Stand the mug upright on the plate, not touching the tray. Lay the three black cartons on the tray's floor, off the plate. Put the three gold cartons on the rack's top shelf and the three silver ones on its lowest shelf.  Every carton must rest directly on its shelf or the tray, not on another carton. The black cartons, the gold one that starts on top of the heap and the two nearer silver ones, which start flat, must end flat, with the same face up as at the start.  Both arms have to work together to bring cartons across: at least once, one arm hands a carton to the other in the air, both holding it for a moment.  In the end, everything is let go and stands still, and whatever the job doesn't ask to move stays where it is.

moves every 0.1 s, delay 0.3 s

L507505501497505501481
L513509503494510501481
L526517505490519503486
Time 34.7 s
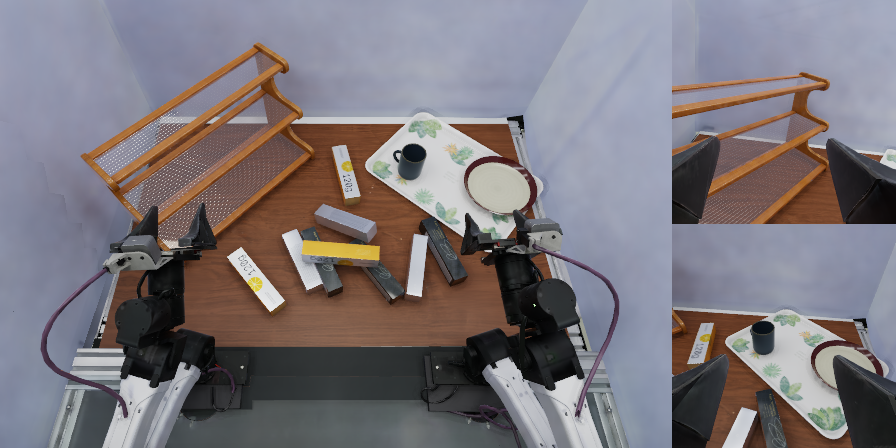C560 R569658350491482598600496508087 L426654351494459591599486500087

L535520506487526503500
L545522506485532504500
L552521506484537505500
L555520504485539506500
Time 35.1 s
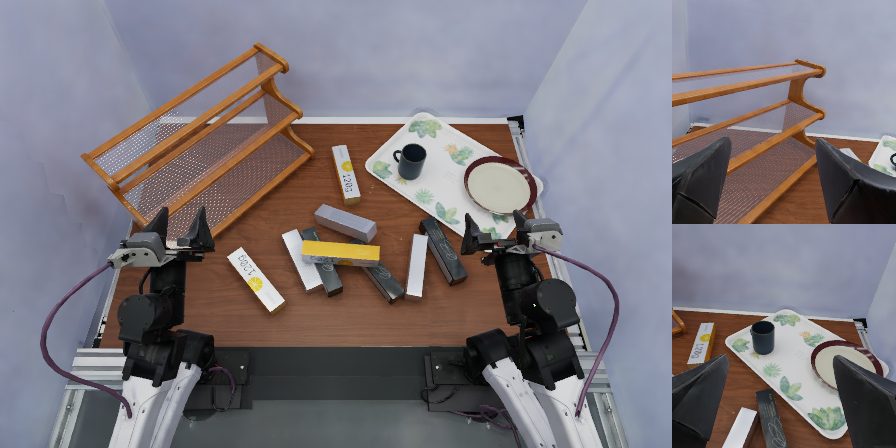C560 R569658350491482598600496508087 L428658352500465594599488495068

L555518503487539506500
L554516501489538507500
L553512501491538508500
L550507502495537510500
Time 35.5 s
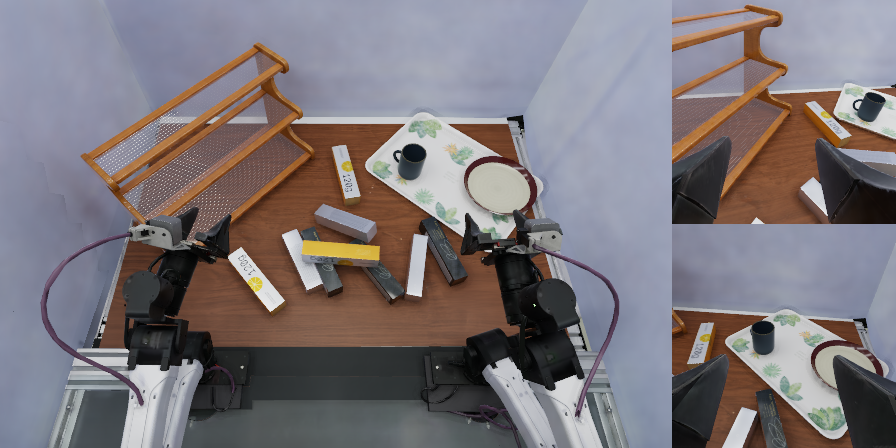C560 R569658351491482598600496508087 L439669357528485595595489470068

L549503503499537511500
L549502502502537512500
L548502502505537512500
L547502502507537512500
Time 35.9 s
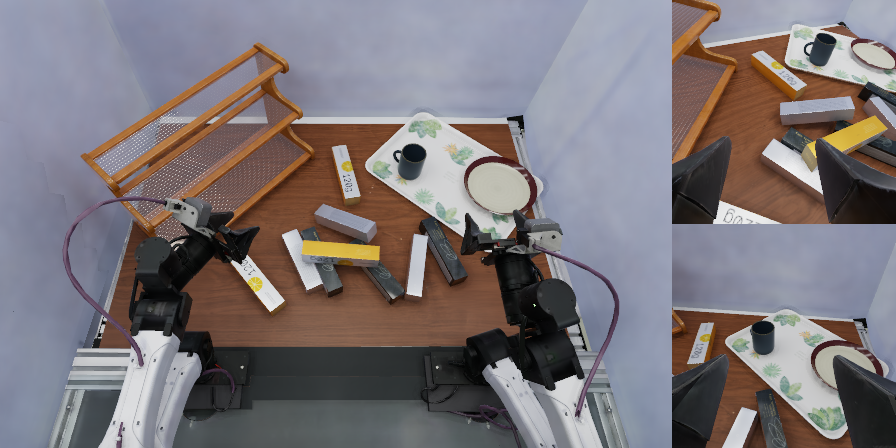C560 R569658351491482598600496508087 L453681360558507581581484444068

L546504502508537512500
L545507500509537512500
L545508497509537511500
L544512494508537511500
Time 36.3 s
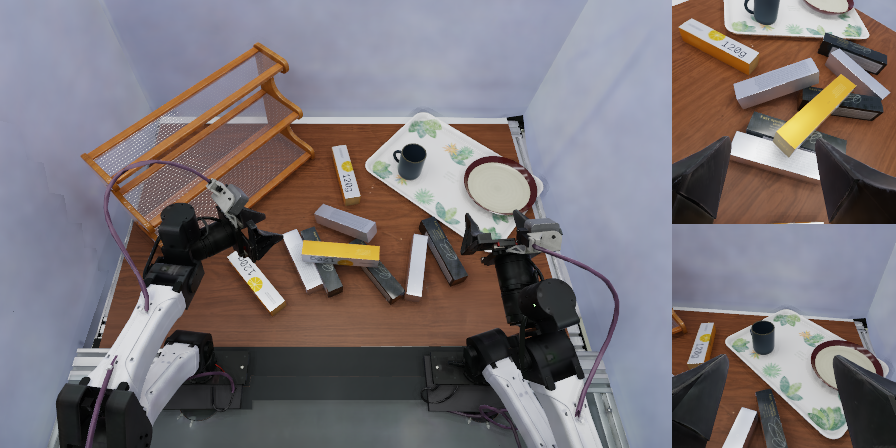C560 R569658351491482598600496508087 L467690362580522556559485421068

L543517492507537511500
L538519490507535510500
L532520489506532508500
L521518489506527506500
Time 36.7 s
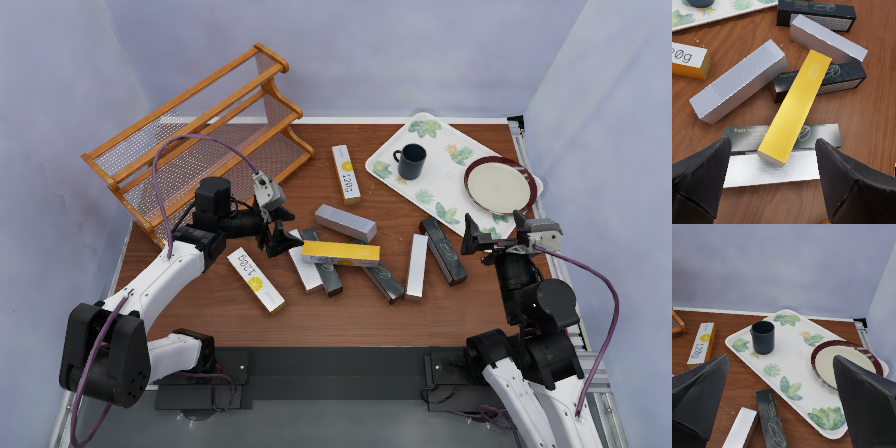C560 R569658351491482598600496508087 L480697363591533527531492405068

L513515490505523504500
L507508491504517501500
L504503492503513498500
L504497493502509496500
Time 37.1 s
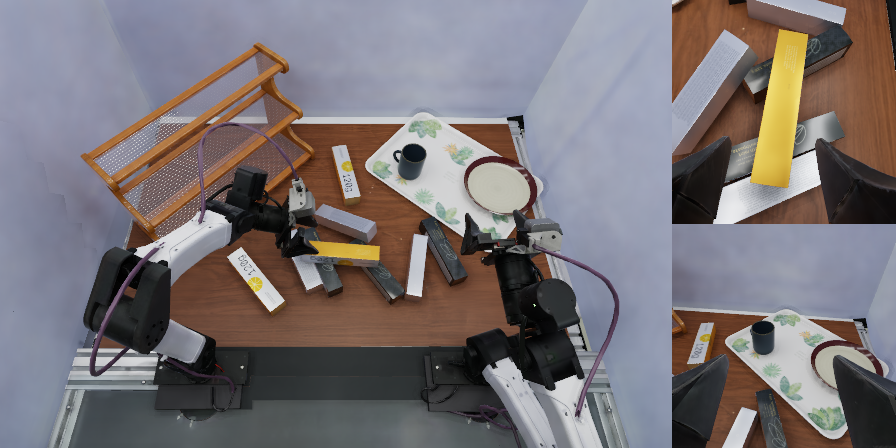C560 R569658351491482598600496508087 L490706361590544502505496400068

L504492495502507495500
L505489495501505495500
L505488496501505495500
L505488496500504495500
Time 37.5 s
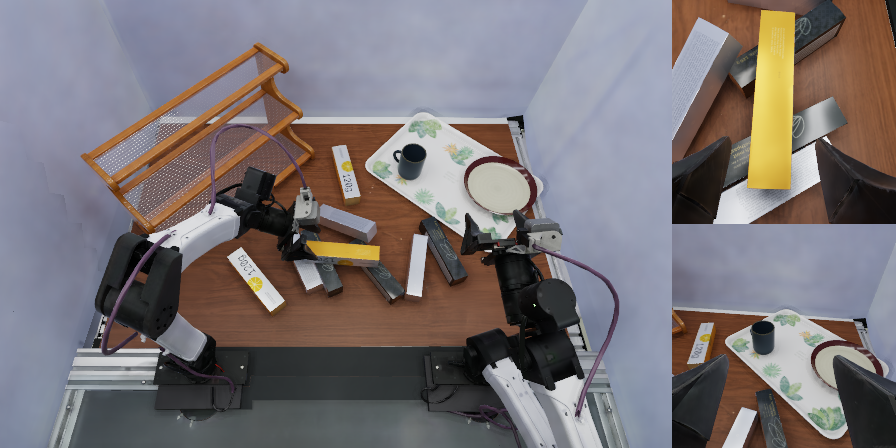C560 R569658351491482598600496508087 L490711360588547495495498400068

L505488496500504495500
L505488496500504495500
L505488496500504495500
L505488496500504495500
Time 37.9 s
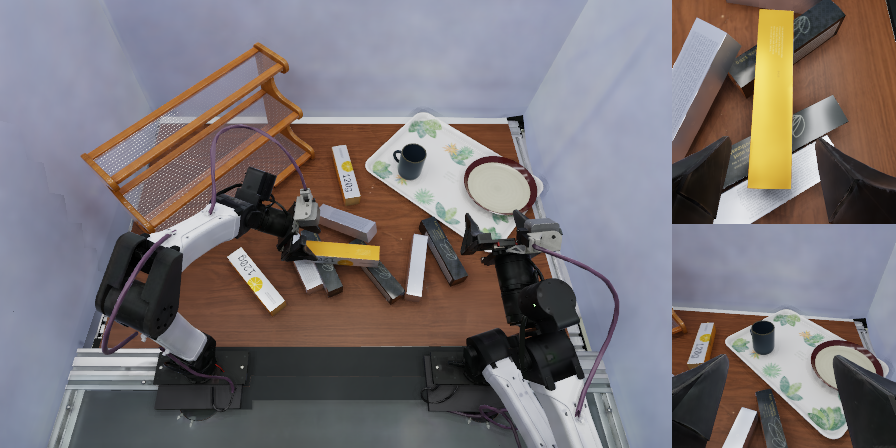C560 R569658351491482598600496508087 L490711360588547495495499400068

L505488496500504495500
L505488496500504495500
L504488497500503495500
L503490498500502496500
L502494499
L501496499
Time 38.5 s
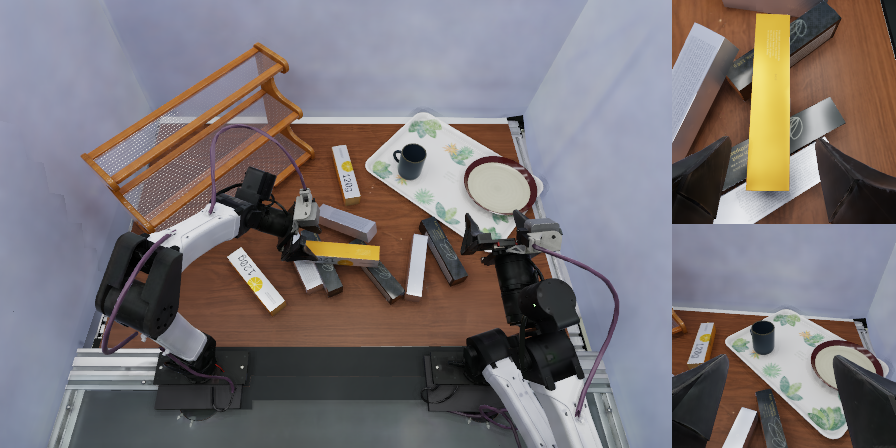C560 R569658351491482598600496508087 L490710359589546493493499400068

L501496500
L501497500
L501497500
L501497500
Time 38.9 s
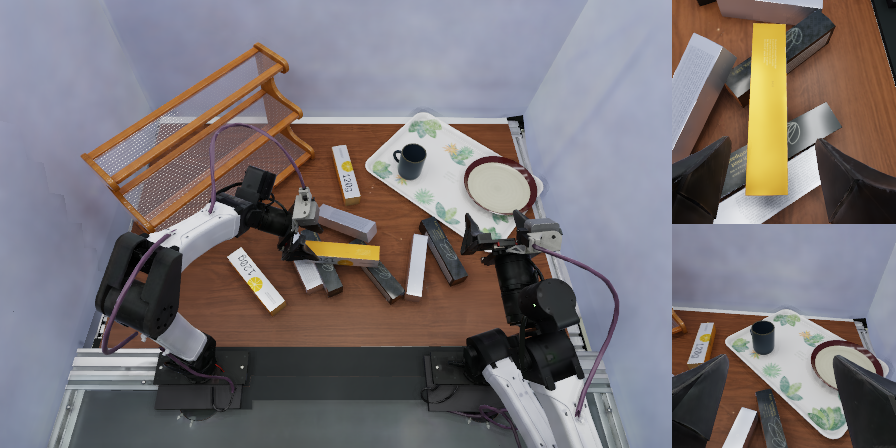C560 R569658351491482598600496508087 L491709359590544492491499400068

L501497500
L500497500
L500497501
L500497501
L501497500
L501497500
L503504502
L505511505502500499500
L507522506
L507532505502499499500
L506538501
L505537499
L504529502
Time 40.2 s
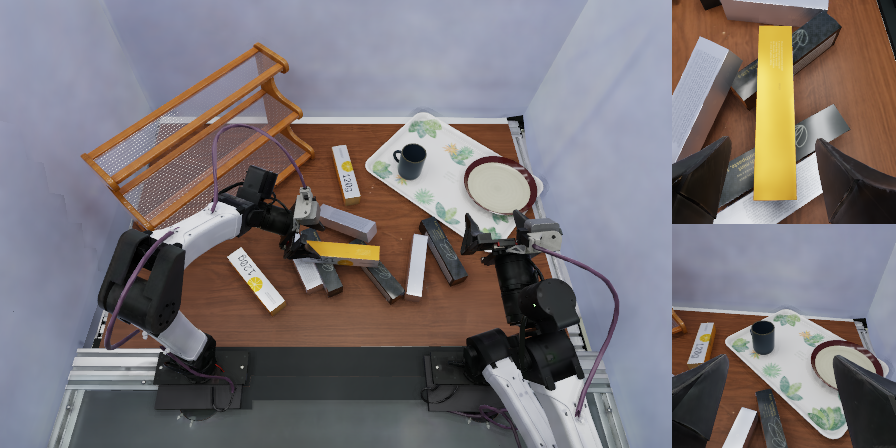C560 R569658351491482598600495508087 L492711361590543492491501400068

L503524502
L501518502
L500516501
L499512500
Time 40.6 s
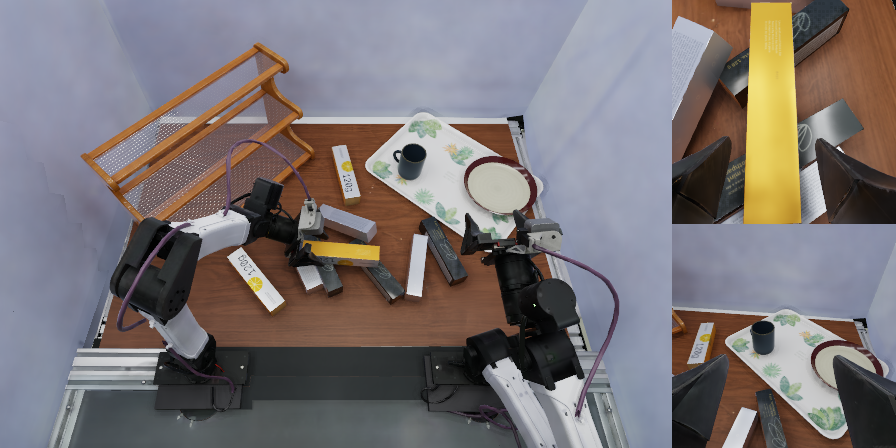C560 R569658351491482598600495508087 L494720360590542491490501401068

L498511499499497502500
L497511497498497502500
L497511497498498502500
L497511497498498502500
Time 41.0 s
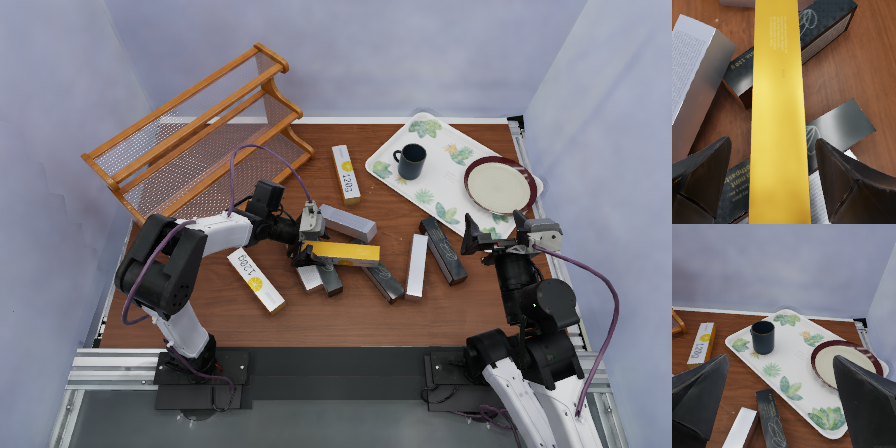C560 R569658351491482598600495508087 L495722361591541492490504401068

L497510497498498502500
L497510497498498502500
L497510497498498502500
L497510497498498502500
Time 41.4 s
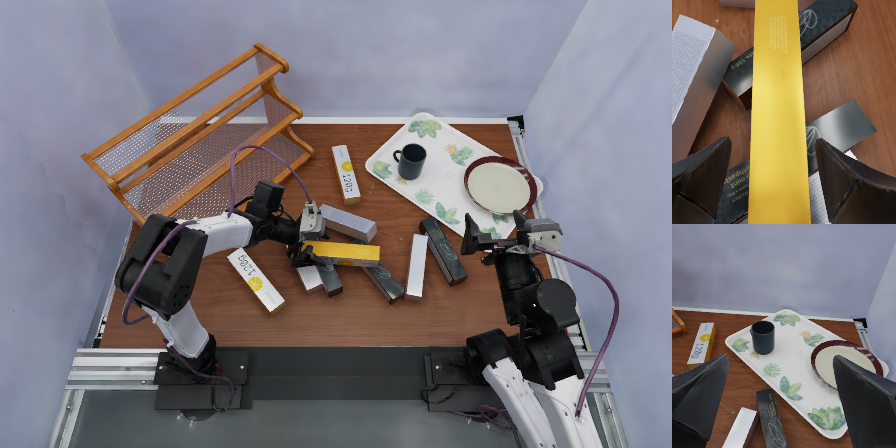C560 R569658351491482598600495508087 L495722361591541493490504401068

L497510497498498502500
L497511497498498503500
L497511497498498503500
L497510497498498503500
L497509498498497502500
L496509498498497502500
L496508498498497502500
L497507500498498502500
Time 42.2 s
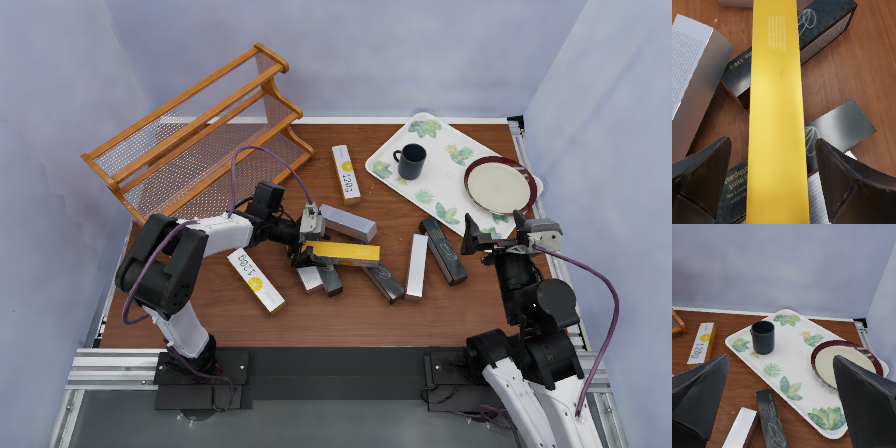C560 R569658351491482598600495508087 L495722361591541492490504401068

L497506500499498502500
L497506500499498502500
L498506500499498502500
L498506500499498502500
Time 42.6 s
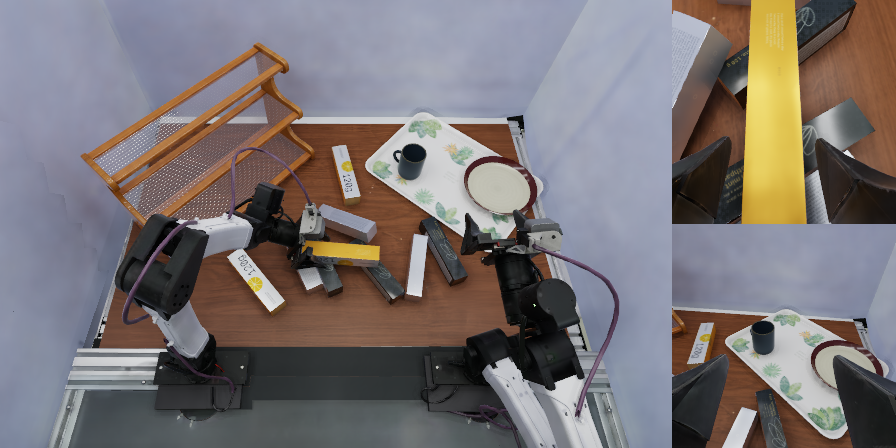C560 R569658351491483598600495508087 L495723360591541492490503401068

L498506500499498502500
L497506500499498502500
L497506500499498502500
L497506500499498502500
L497506500499498502460
L497506500499498502460
L498506500499498502460
L498505501499498502464
L498505500499498502467
L498505501499498502467
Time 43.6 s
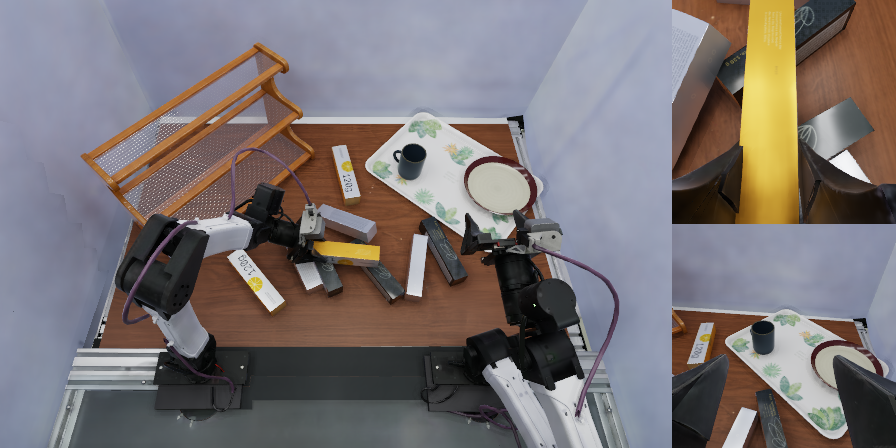C560 R569658351491483598600495508087 L495723360591541492490503401035

L498505500499499502467
L498493501
L499481501500499502490
L499461501
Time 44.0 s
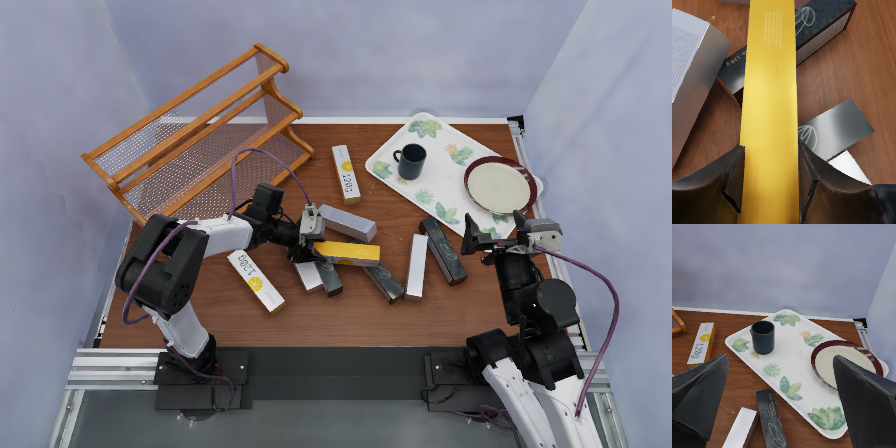C560 R569658351491483598600495508087 L495723360591540493491503400034

L499442501501499501490
L491423516505488501490
L484411529508477500490
L474410536507468499490
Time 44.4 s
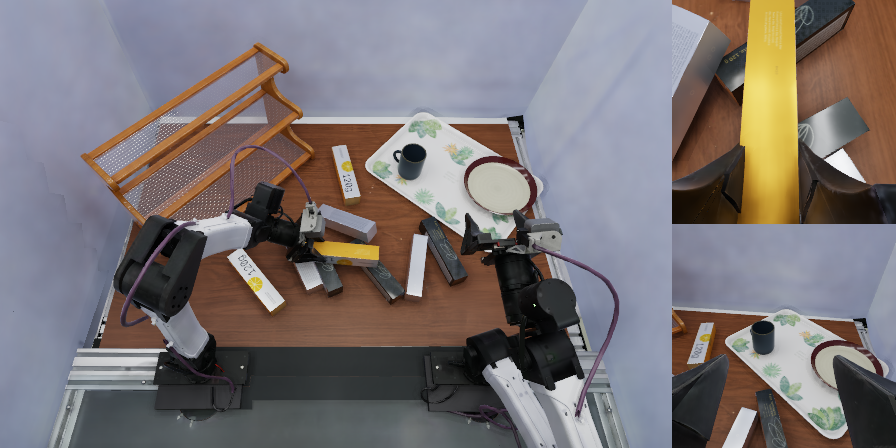C560 R569658351491483598600495508087 L494721360590543493492500400034

L467412542505464498490
L461415547503463496490
L459417548502463495490
L457419547503463495490
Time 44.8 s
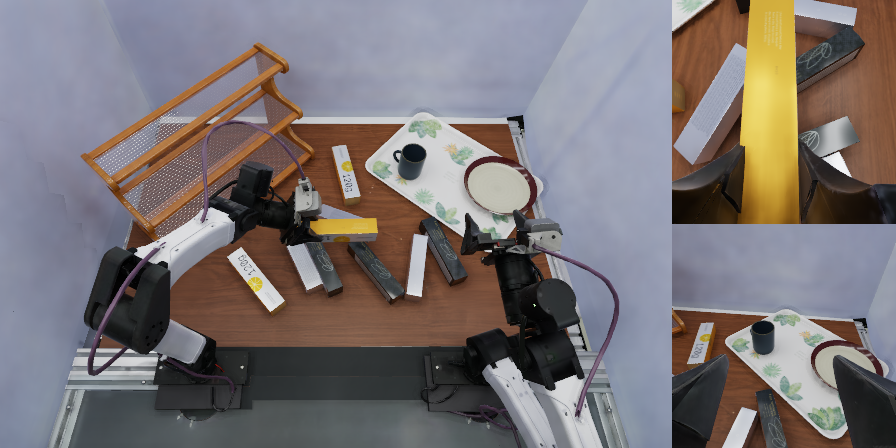C560 R569658351491483598600495508087 L490700366589544511510506401034

L456418546504463495490
L454422547504463496490
L452425549504463496490
L449429551504462496490
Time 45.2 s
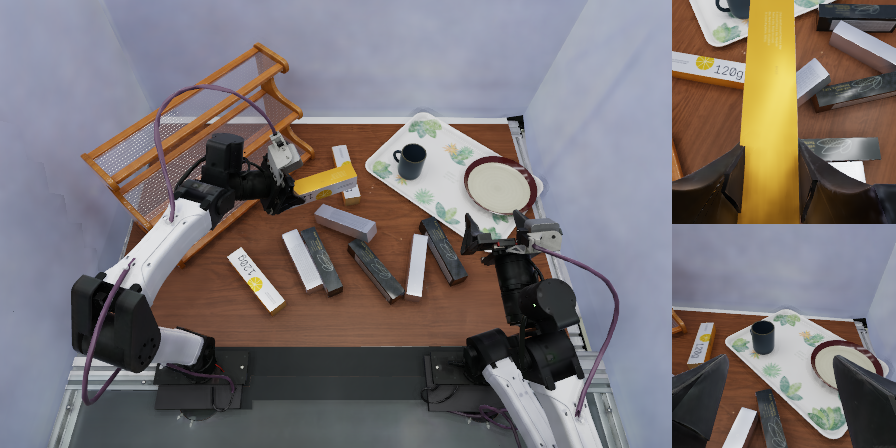C560 R569658351491483598600495508087 L479681380581543541543505410033

L447435552503462497490
L444442552503461497490
L442443551504461497490
L439446551505461498490
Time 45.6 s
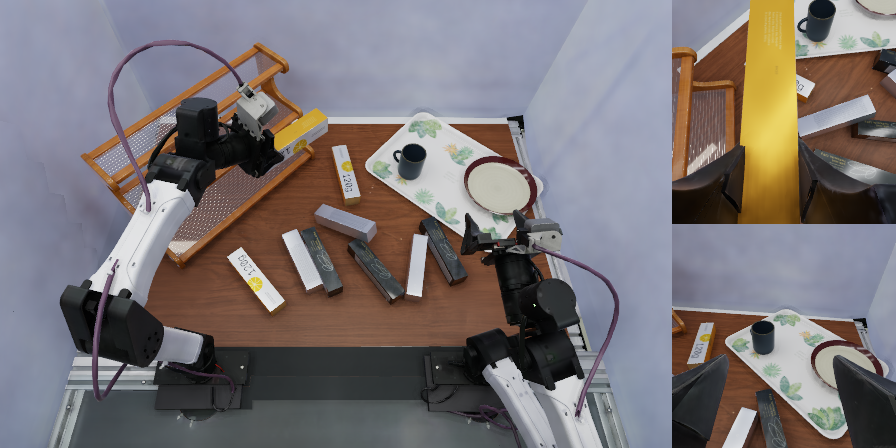C560 R569658351491483598600495508087 L467662394564540566571505429033

L436449552506461498490
L435457552506461498490
L434464550506461498490
L439472544506465499490
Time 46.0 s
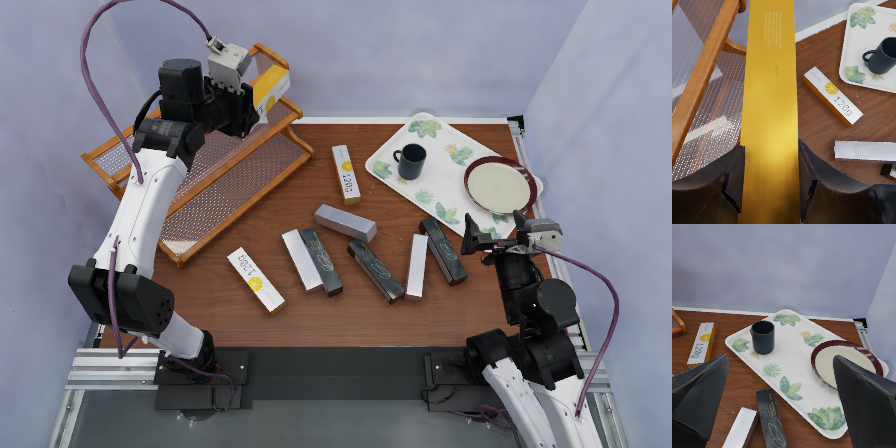C560 R569658351491483598600495508087 L453651410538541583590503457033

L444476538507468499490
L456482527510475499490
L466484518513481499490
L477482509514487499490
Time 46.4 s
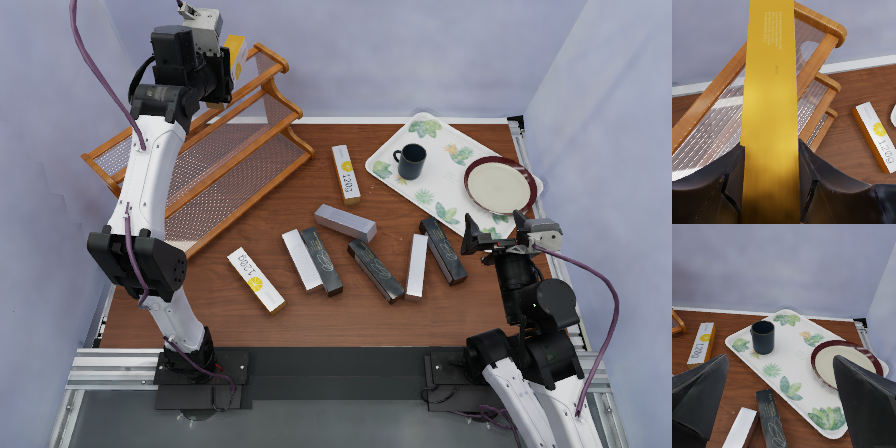C560 R569658351491483598600495508087 L437648426510542590599503488034

L484477505516491500490
L487466502518493500490
L488462499518494500490
L488464498516495500490
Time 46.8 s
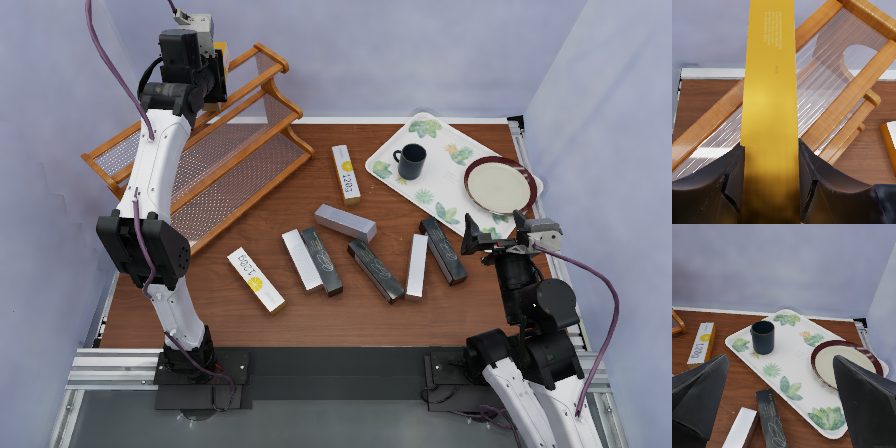C560 R569658351491483598600495508087 L431657432496545589600503503034

L489466499515495500490
L489467499514495500490
L489469499513496500490
L492473498510497500490
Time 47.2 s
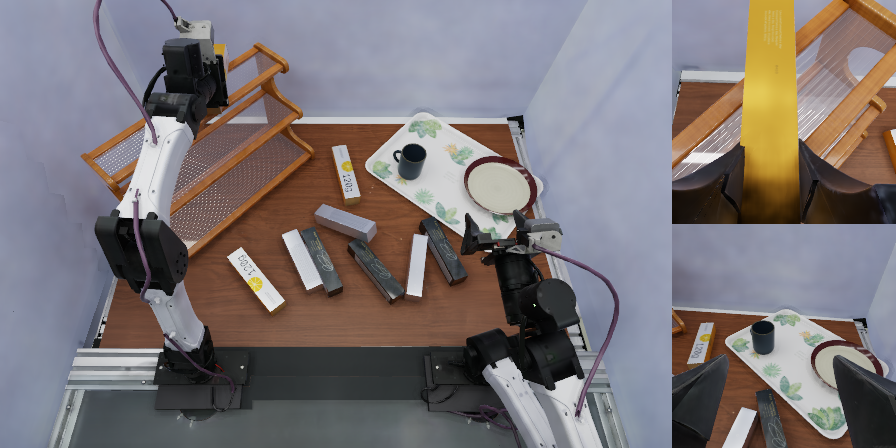C560 R569658351491483598600495508087 L430659433495542591600503504034

L494478498508498500490
L496482498506499500490
L498487498504500500490
L500491497503501500490
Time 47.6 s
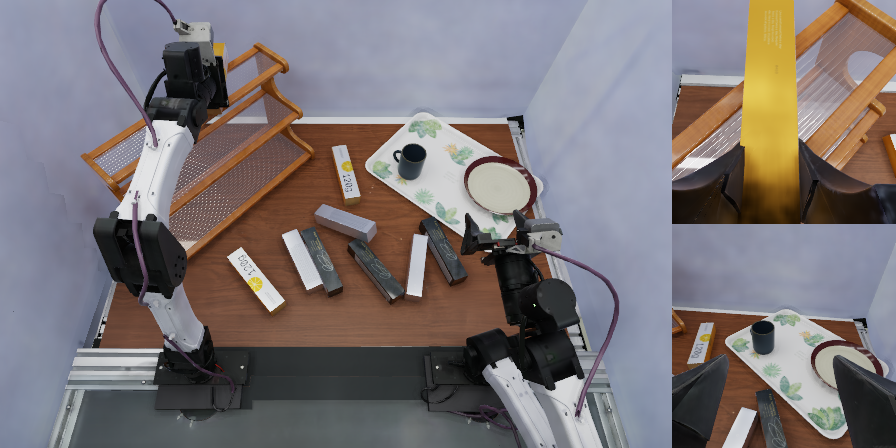C560 R569658351491483598600495508087 L430659433495540592600502504034

L502495497501502499490
L504500497500503499490
L507504497499504499490
L506504497499504499490
L506503497499504499490
L506504497498504499490
L506503497498504499490
L506503497498504499490
L506503497498504499490
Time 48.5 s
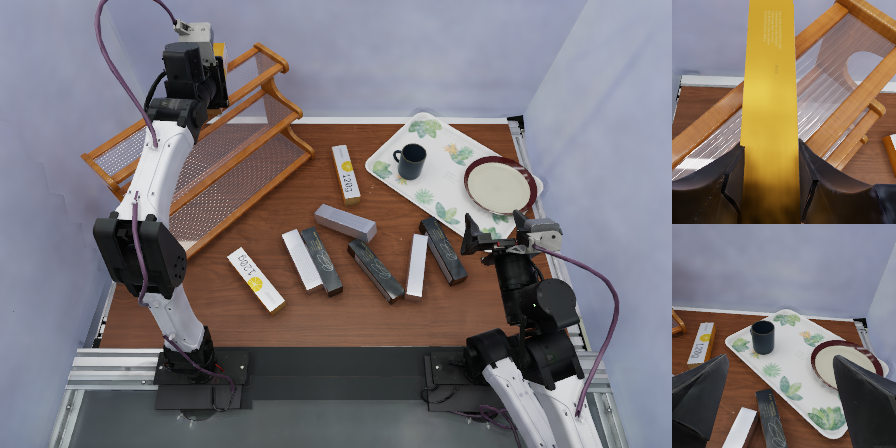C560 R569658351491483598600495508087 L430659433495539592600502504034

L506503497498504499490
L506503497499504499490
L505503497499503499490
L505503497499503499490
L503503497
L503503497
R491507505496496500486 L502489497503501499529
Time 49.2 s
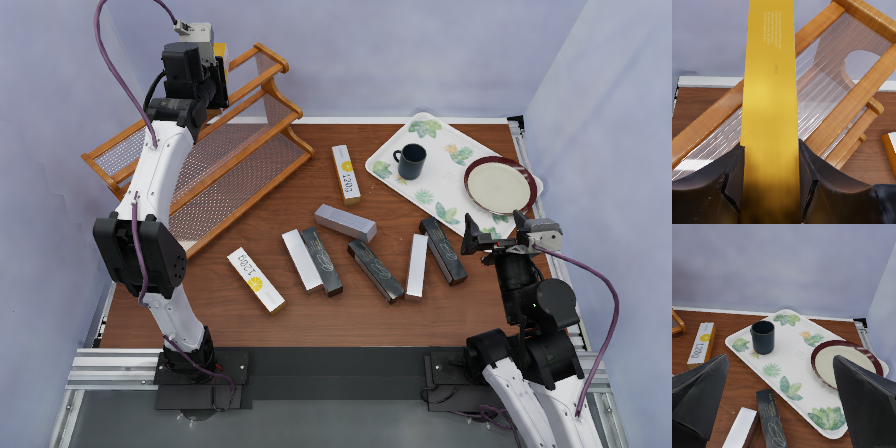C560 R569658351491483598600495508087 L430659433497539592600502503034

R481513511492493500486 L501475497506500499529
R464525520485487500489 L500473497506500499528
R451534527480481500500 L498469497507498500500
R446536529478480500500 L497467492506498500500
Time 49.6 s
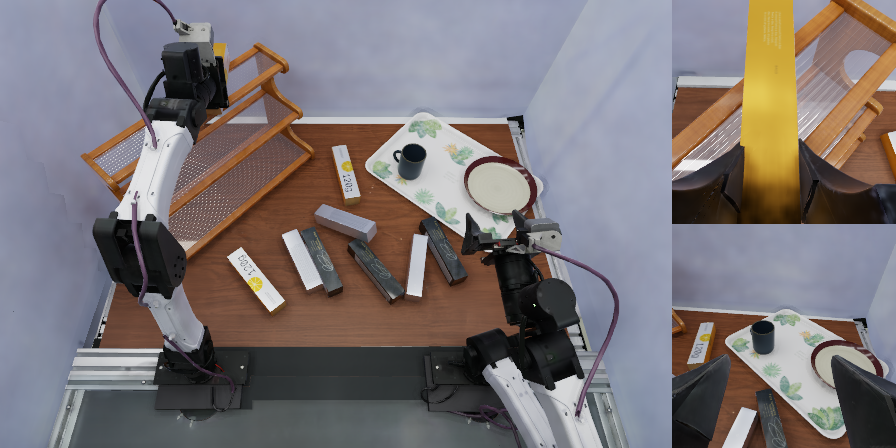C560 R569659351491483598600495509079 L431659433498540592600501502046

R445531528479479501500 L497466488506498500500
R442521526482477502500 L496457479506497500500
R440511525485476503500 L496445471507497500500
R438505526487475503500 L497428458508498500500
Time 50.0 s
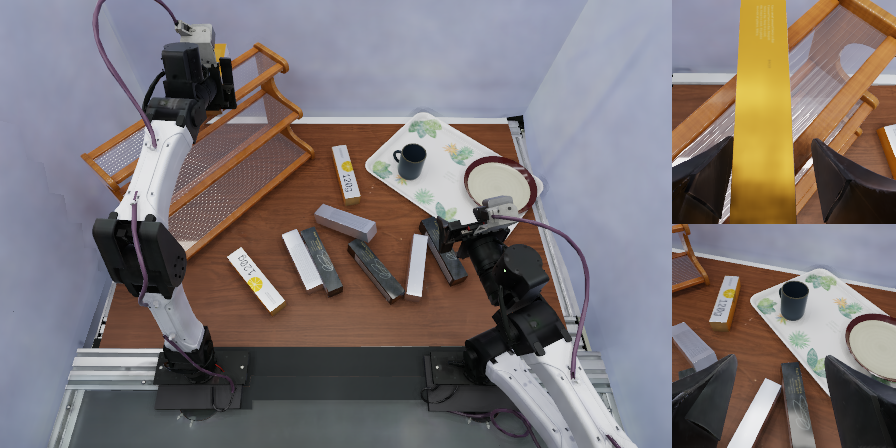C560 R556674359475510596596494526074 L431660432499542591600501500062

R437505527488475502500 L497414449509498500500
R437506527488475501500 L504434435507510500500
R437508527488474499500 L510462425503523500500
R438507527489474497500 L511499422501531502500
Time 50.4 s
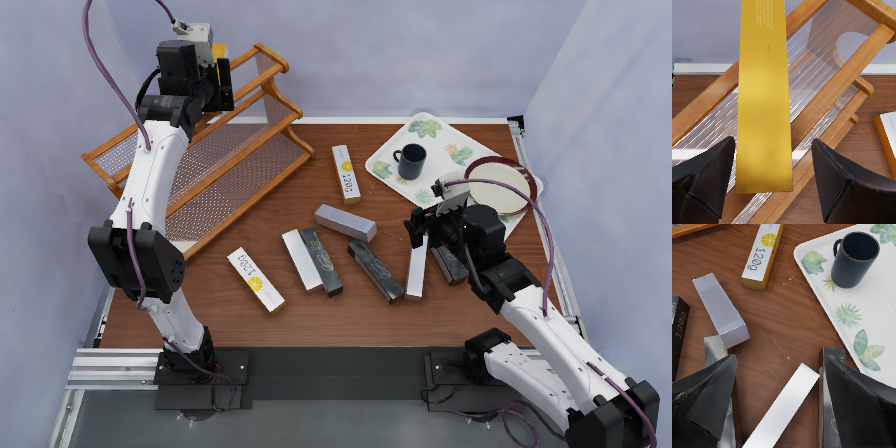C560 R541689368458537583589500545074 L432655425500544590600501500062

R439510527489473495500 L508519428502534503500
R447516521489474493500 L507534437503534504500
R455521515489476492500 L510536444505535504500
R469522506490479493500 L512537449507536504500
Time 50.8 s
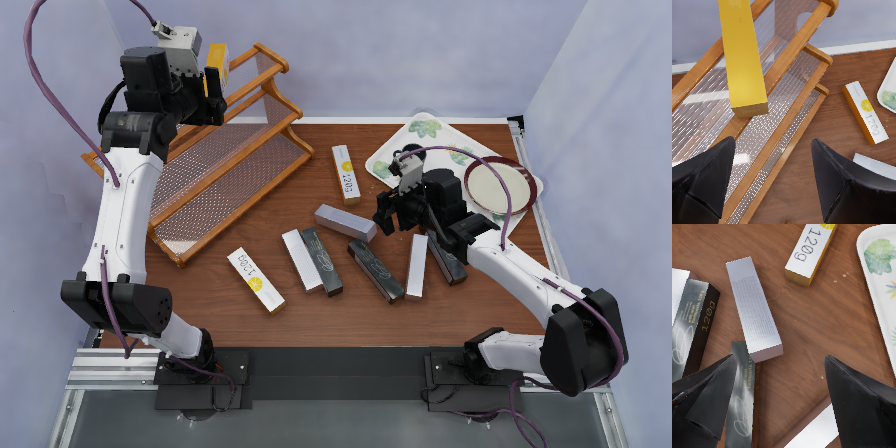C560 R526697376445552565579507561074 L435644407515542589599498484062

R479519501492482494500 L512538450509536503500
R488513496495487496500 L512541453509536503500
R492506495498490498500 L512544455510537503500
R493498496500493501500 L511538461510534504500
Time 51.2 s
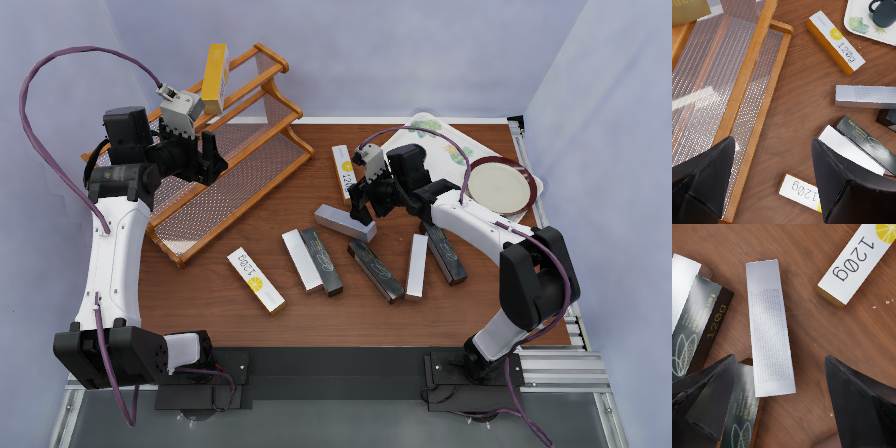C560 R511708384439566543564510576074 L436665383544549575588494453062

R493492498501495502500 L510534464509531503500
R493492499501496502500 L509523470509525503500
R494492499501497502500 L508516475509520502500
R494492499501497502500 L506511481507514501500
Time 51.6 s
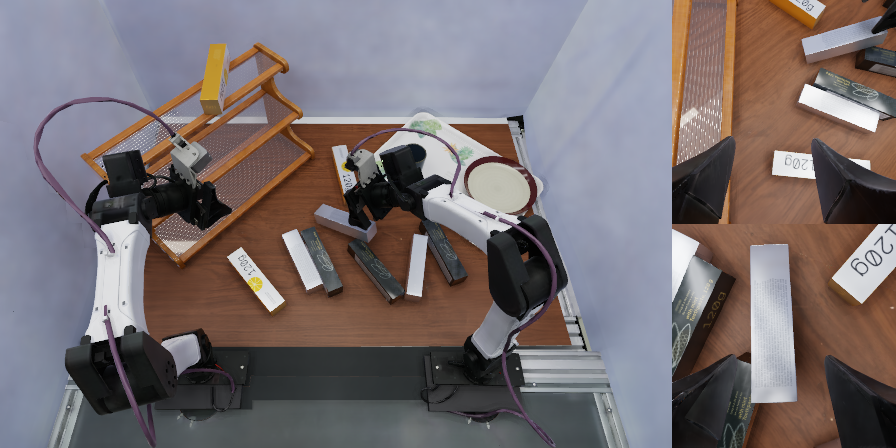C560 R510712383439570536559511580074 L438681370564549559570494429062

R494492499501497502500 L504507485505509501500
R494492499501497502500 L503502490504506500500
R494492499501497502500 L502498494504504500500
R494492499501497502500 L501496496504502500500
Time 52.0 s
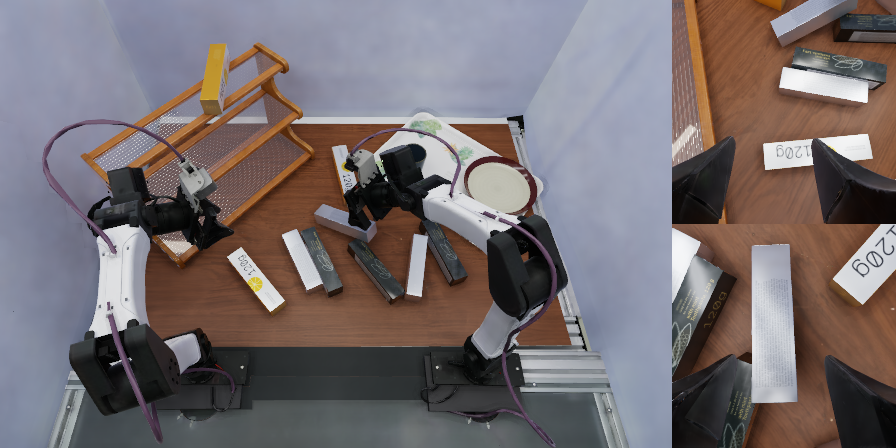C560 R510712383438570536559511580074 L440688363573547549557498418062

R494492500501497502500 L500496497503501500500
R495492500 L500496497
R496493501 L499496497
R498496500 L499496498
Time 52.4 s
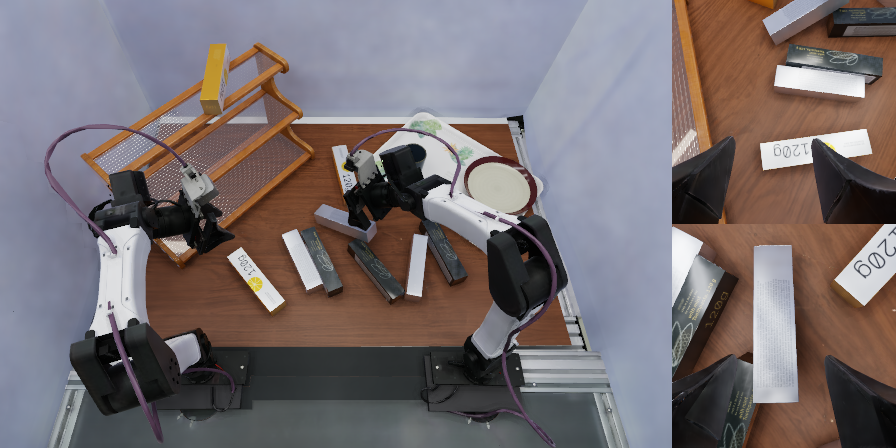C560 R510712383438570535558511581074 L441689362575547547554499416062

R498497500 L500496497
R498497500 L500496498
R498497500 L500496498
R499497500 L500496498
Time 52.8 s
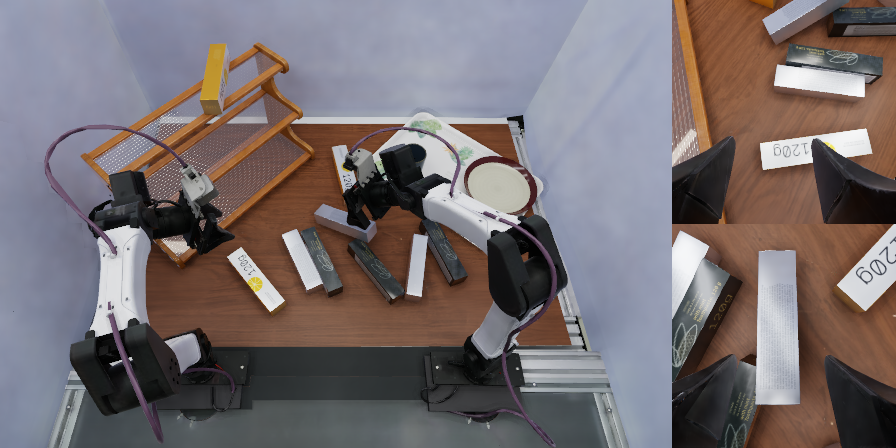C560 R509711383436569535557511582074 L441689362575547547554499416062

R499497501 L500496498
R499497501 L500496498
R499497501 L500496498
R499497501 L500497498
R499497501 L500499498
R499497501
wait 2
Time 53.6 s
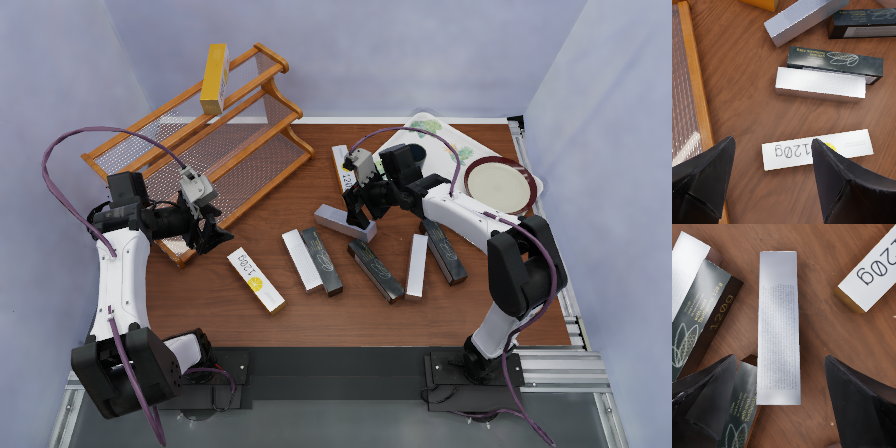C560 R509711383436569535557511582074 L441687361575546548553501416062

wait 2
R500507497
R500513494501500501500
R501524492502500501500
R502534491503500502500
R503534493503500502500
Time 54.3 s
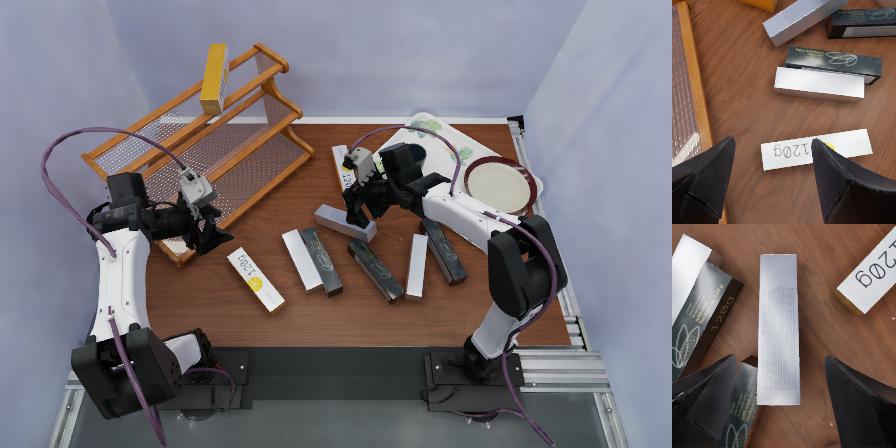C560 R508710383436569535556511582074 L441688361575546548553501415062

R501528498504501503500
R499521501505501503500
R499521501503501502500
R500518499
